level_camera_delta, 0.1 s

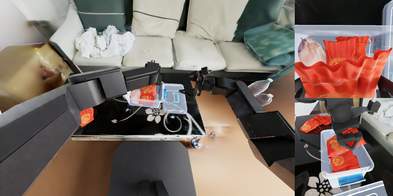R 192 407 326, -91 29 31, 33 0 95, 99. L 11 490 405, -7 96 27, 99 11 -12, 90. Base. Camera 696, -1 86 50, 100 1 0

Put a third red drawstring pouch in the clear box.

R500500500500500500500 L502501504501501500496
